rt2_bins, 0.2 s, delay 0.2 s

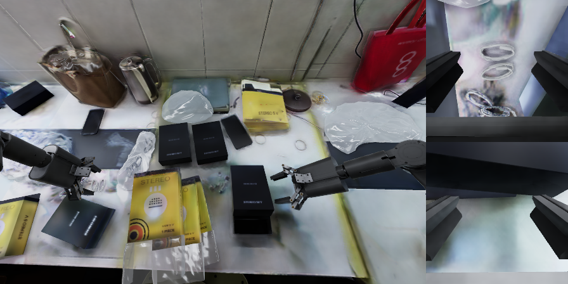R 430 -296 46, -7 64 -77, 100 2 -7, 69. L 437 356 50, 0 0 -100, -100 -7 0, 70. Camera 288 -99 635, 49 4 -87, 4 -100 -3

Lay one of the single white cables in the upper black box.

0 128 128 128 128 128 128 24 129 128 125 128 128 128 11
